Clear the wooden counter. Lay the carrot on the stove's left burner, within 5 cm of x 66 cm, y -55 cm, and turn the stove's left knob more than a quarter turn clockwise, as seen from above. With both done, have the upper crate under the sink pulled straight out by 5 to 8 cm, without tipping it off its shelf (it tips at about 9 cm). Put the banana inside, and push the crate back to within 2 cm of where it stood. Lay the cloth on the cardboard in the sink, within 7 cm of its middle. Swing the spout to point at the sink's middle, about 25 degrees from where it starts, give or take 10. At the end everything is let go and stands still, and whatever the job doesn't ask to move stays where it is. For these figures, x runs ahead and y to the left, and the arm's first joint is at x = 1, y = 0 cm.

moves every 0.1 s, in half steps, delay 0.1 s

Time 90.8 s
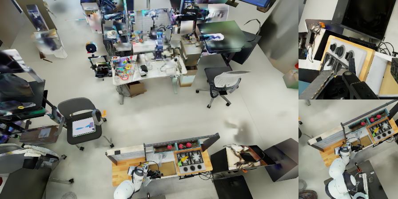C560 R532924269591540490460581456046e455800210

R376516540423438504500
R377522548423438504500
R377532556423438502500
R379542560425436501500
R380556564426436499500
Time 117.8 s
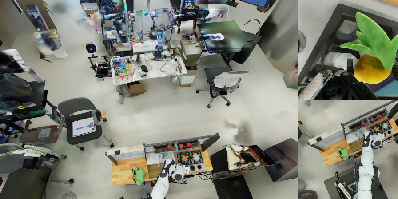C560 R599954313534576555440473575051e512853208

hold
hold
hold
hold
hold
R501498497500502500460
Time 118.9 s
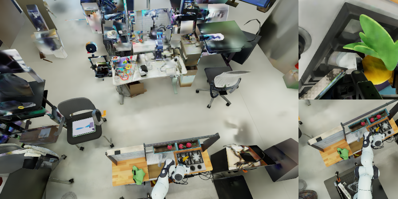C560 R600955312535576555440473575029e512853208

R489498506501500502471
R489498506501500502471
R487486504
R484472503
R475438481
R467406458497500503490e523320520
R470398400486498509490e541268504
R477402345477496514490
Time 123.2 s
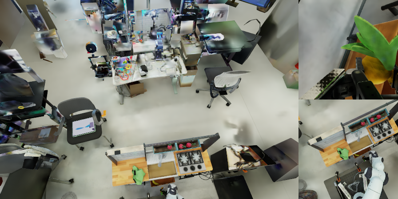C560 R538999235447581524454448572029e530860192

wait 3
R499500503
R496500508502500499490
R495502523506504498490
R495502535508506498490
R495504548511508496490
R496506552513512496490
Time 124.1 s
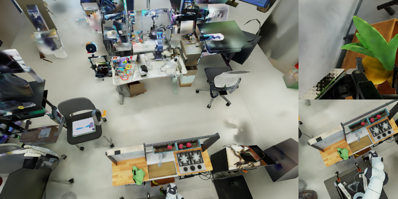C560 R536999238446580526455446571028e530860193

R498510553513514494490
R498514553512514492490
R499512557513514489490
R498512559513514489490
R499510561513514487490
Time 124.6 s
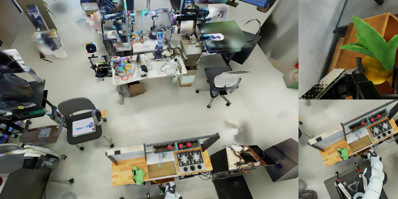C560 R534999246449580532458444572028e529861193

R498510559512512486490
R501510550510510486490
R500508540508508487490
R504508526507506489490
R506508517508504491490
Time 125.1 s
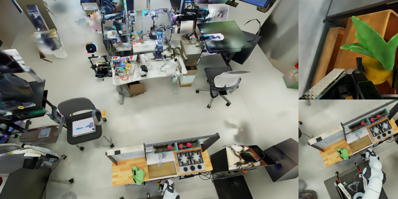C560 R532999254454580538461443572028e527863194

R508506512506502492490
R507506510506502492490
R507506510506502492490
R507506510506502492490
R507504508504500494490
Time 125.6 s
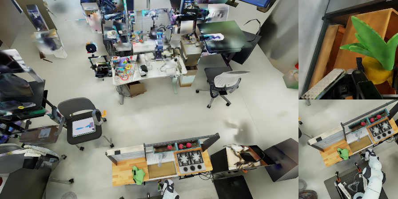C560 R532999255456580540461443572028e527863194

R504504505
R503502503
hold
hold
hold
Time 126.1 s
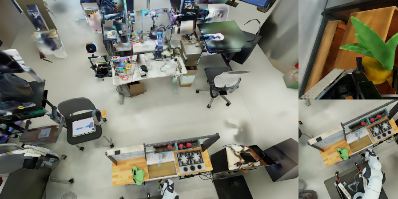C560 R533999256457581541459442571028e526864194

hold
R506498492
R512496484
R543494469496494501490
R572490458490490501490
R604476450482486495490
R620462449472484490490
R622438454467488483490
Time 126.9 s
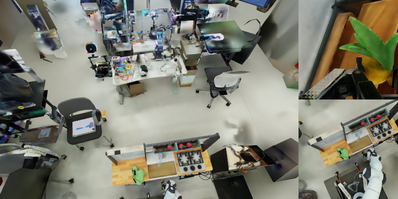C560 R544999252459583537454446571028e527863193

R618418462466492479490
R611394466467500477490
R609380459469504474490
R608362450472512473490
R607350447476516472490
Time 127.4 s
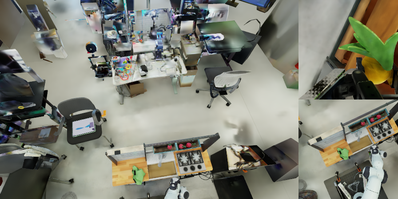C560 R569999251474593526445464575028e528852198

R600336451482520470490
R594326459486522469490
R582318475492522469490
R572314489496524470490e483338507
R557318515503522470490e480352502
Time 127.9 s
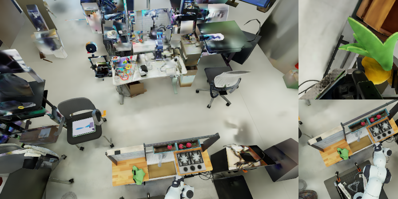C560 R592980252499597524445479581028e527831202

R548324533509520470490
R529340564514516472490
R518356587517512474490
R503386613520506477490
R496408630520500479490
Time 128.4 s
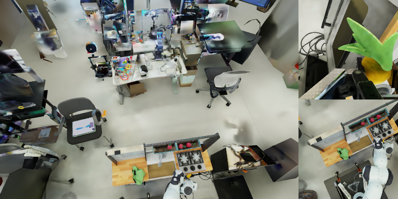C560 R603951268522592533449482584027e524816204

R490438646523496480490
R492460658523494480490
R492492658525492481490
R492518658525492481490
R500548622520494485490
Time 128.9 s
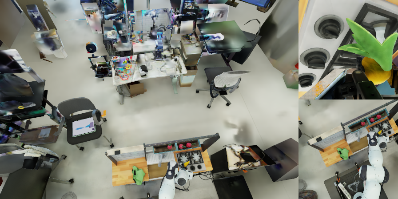C560 R597939298530583547444475579027e518820207

R512566591515496487490
R524572553510498491490
R531570530506500492490
R528556520504500494490
R523542518
